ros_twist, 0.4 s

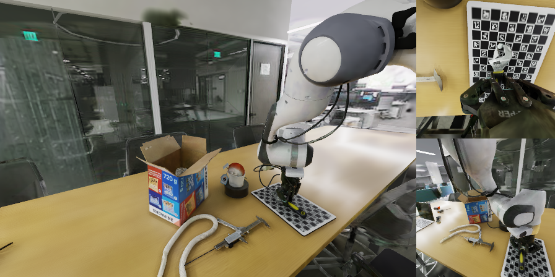R 507 -143 22, -1 -1 -100, 7 -100 1, 26. Camera 65 431 531, 88 -38 -29, -41 -91 -3

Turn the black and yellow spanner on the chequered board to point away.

twist: {linear: {x: 0.000, y: 0.000, z: 0.000}, angular: {x: 0.00, y: 0.00, z: 0.00}}
gripper: {position: 0.000}
